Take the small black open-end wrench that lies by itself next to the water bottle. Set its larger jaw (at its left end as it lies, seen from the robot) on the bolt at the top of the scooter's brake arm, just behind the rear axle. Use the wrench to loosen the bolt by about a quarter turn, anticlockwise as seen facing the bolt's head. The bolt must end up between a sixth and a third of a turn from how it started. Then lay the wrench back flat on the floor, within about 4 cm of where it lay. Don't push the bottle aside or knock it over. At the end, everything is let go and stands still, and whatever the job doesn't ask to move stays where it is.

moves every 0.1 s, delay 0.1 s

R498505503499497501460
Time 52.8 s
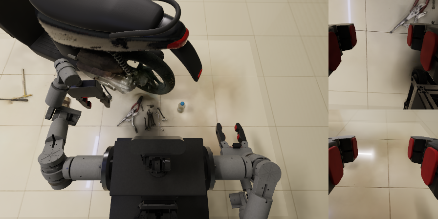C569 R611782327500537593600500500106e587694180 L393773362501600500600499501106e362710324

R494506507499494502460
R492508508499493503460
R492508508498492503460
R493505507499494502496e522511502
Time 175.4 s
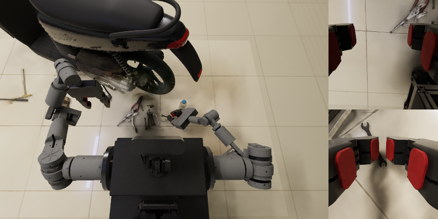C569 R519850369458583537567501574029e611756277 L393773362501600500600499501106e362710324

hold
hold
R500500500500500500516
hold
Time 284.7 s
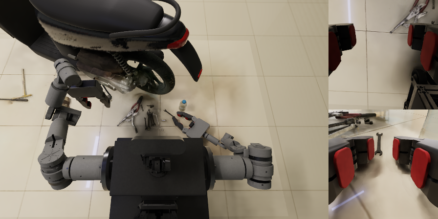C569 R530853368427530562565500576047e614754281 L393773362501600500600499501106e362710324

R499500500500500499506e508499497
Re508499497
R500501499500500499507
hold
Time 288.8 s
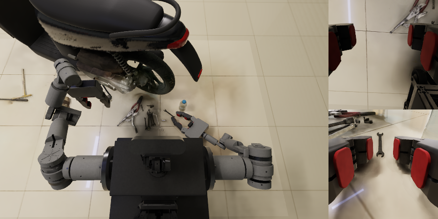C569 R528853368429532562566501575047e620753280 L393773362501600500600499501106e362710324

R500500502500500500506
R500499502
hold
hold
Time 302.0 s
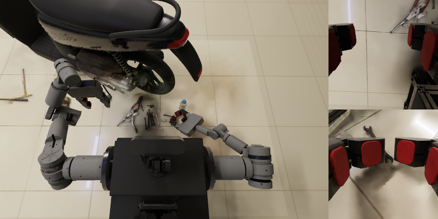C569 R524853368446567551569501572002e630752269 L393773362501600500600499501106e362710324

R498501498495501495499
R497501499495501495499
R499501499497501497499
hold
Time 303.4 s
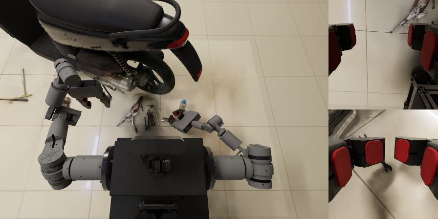C569 R520847366454577543569501572020e622755272 L393773362501600500600499501106e362710324

R496499499498499498500
R496498499499499498508
R497498499499499499514
R498500499499500499500
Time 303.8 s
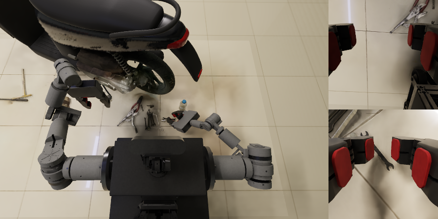C569 R520848365456580541568500573032e620755275 L393773362501600500600499501106e362710324

R498501500499500498508
R498502499499499498515e501495515
R497500499499499499500e502494516
R498501500498499498500
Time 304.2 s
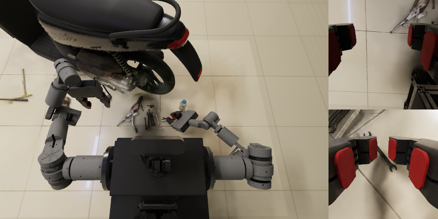C569 R518848364457582539568500574021e619754279 L393773362501600500600499501106e362710324

R497501500498500498523
R499501500
R499502500
R500503500500500500524e506496506
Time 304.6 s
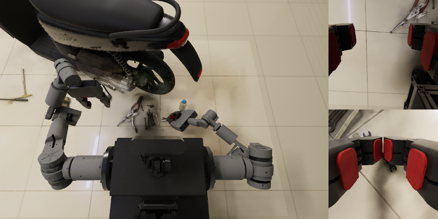C569 R518848365459583538568500574024e618753282 L393773362501600500600499501106e362710324

Re507495507
hold
R500500500501500500525
hold
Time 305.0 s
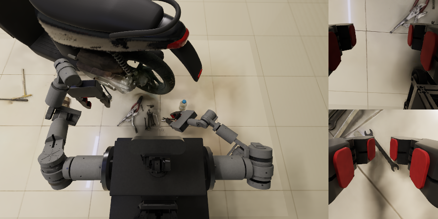C569 R518849364459583537567500574034e619752283 L393773362501600500600499501106e362710324

hold
R500500500500500500525
hold
hold
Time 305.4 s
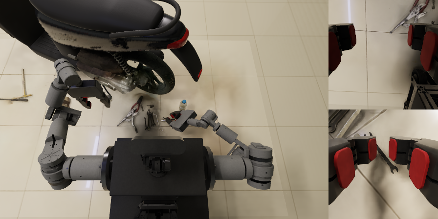C569 R517849365458583538567500574021e619752283 L393773362501600500600499501106e362710324

R500501500500500500524
hold
hold
R500499500500500500525
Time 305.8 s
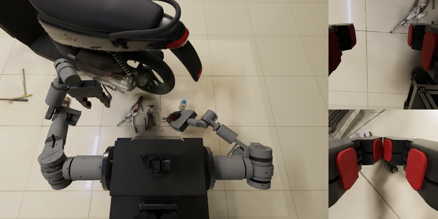C569 R517849365459583538568500574023e619752283 L393773362501600500600499501106e362710324

hold
hold
R500500500500500500524
hold
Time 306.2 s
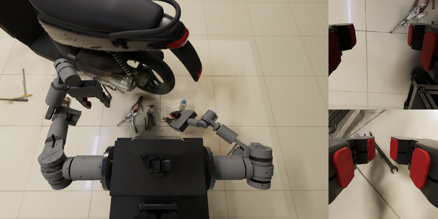C569 R517849365459583538567500574034e619752283 L393773362501600500600499501106e362710324

hold
R500500500500500500523
hold
hold
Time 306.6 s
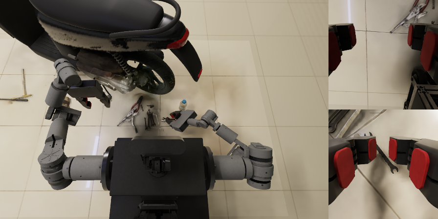C569 R517849365458583538568500574021e619752283 L393773362501600500600499501106e362710324

R500500500500500500525
hold
hold
R500500500500500500525
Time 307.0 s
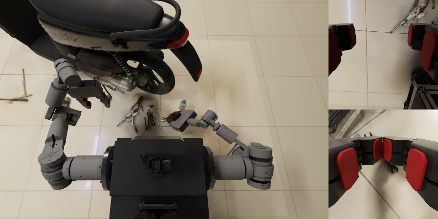C569 R517849365458583538568500574023e619752283 L393773362501600500600499501106e362710324

hold
hold
R500500500500500500524
hold
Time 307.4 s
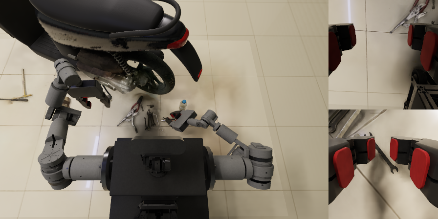C569 R517849365458583538568500574034e619752283 L393773362501600500600499501106e362710324

hold
R500500500500500500524
hold
hold
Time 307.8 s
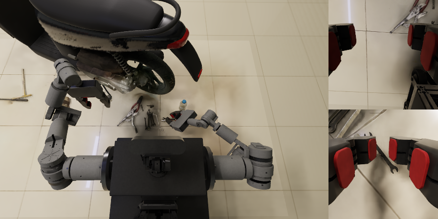C569 R517849365458583538568500574021e619752283 L393773362501600500600499501106e362710324

R500500500500500500524
hold
hold
R500500500500500500525
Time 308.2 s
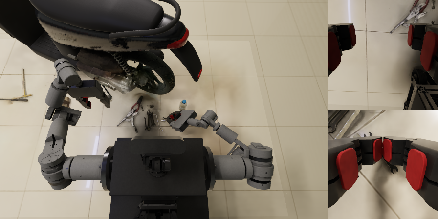C569 R517849365459583538568500574023e619752283 L393773362501600500600499501106e362710324

hold
hold
R499500500500500500523
hold
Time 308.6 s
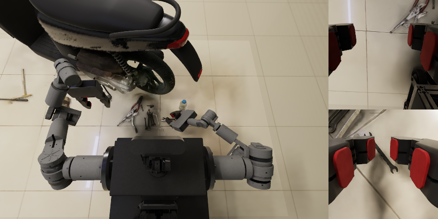C569 R517849365459583538568500574034e619752283 L393773362501600500600499501106e362710324

hold
R500500500500500500525
hold
hold
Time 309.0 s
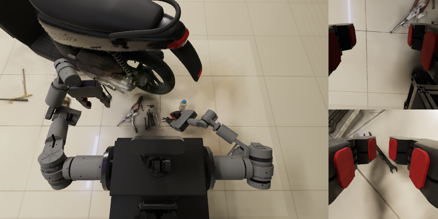C569 R517849365459583538568500574021e619752283 L393773362501600500600499501106e362710324

R500500500500500500524
hold
hold
R500500500500500500525
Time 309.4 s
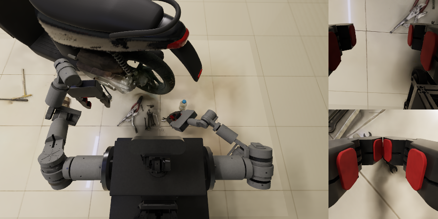C569 R517849365459583538568500574023e619752283 L393773362501600500600499501106e362710324

hold
hold
R500500500500500500524
hold
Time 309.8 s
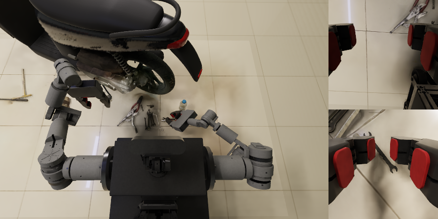C569 R518849365459583538568500574034e619752283 L393773362501600500600499501106e362710324

hold
R500500500500500500523
hold
hold
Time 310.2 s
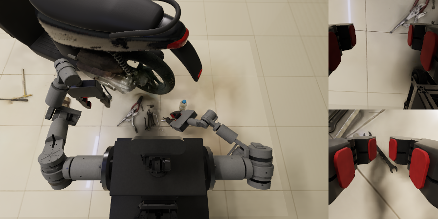C569 R518849365459583538568500574021e619752283 L393773362501600500600499501106e362710324

R500500500500500500523
hold
hold
R500500500500500501524
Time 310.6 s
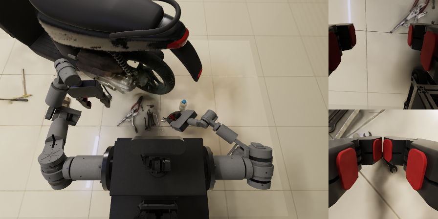C569 R518849365459583538568500574023e619752283 L393773362501600500600499501106e362710324

hold
hold
R500500499500499500525
hold
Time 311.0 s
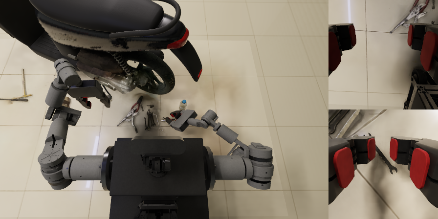C569 R517848365458582538568500574034e619752283 L393773362501600500600499501106e362710324

hold
R500500500500500500524
hold
hold
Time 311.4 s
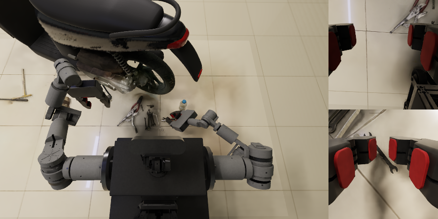C569 R517849365458582538568500574021e619752283 L393773362501600500600499501106e362710324

R500500500500500500523
hold
hold
R500500500500500500525
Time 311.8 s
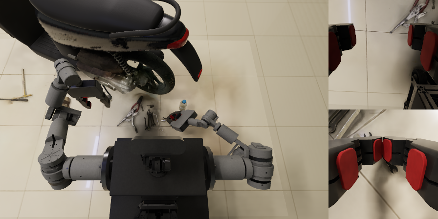C569 R517849365458582538568501574023e619752283 L393773362501600500600499501106e362710324

hold
hold
R500500500500500500525
hold
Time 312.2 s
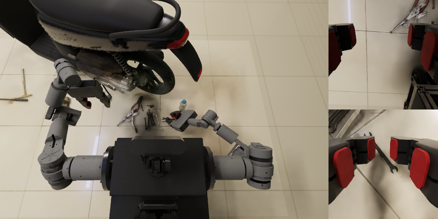C569 R517849365458582538568501574034e619752283 L393773362501600500600499501106e362710324

hold
R500500500500500500523
hold
hold
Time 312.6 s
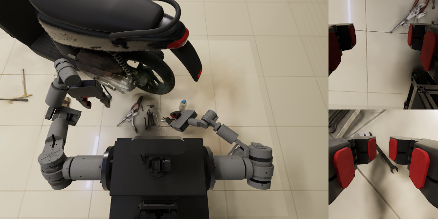C569 R517849365458582538568501574021e619752283 L393773362501600500600499501106e362710324

R500500500500500500524
hold
hold
R500500500500500500524
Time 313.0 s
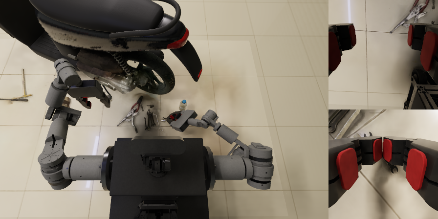C569 R517849365458582538568501574023e619752283 L393773362501600500600499501106e362710324

hold
hold
R499499501500500500527
R500500500
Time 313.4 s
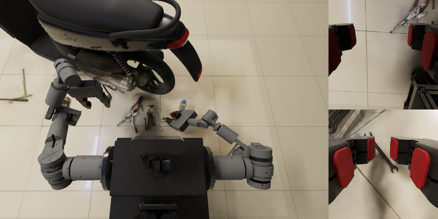C569 R517849365458582538568501574034e619752283 L393773362501600500600499501106e362710324

hold
R500500500500500500525
hold
R500501500
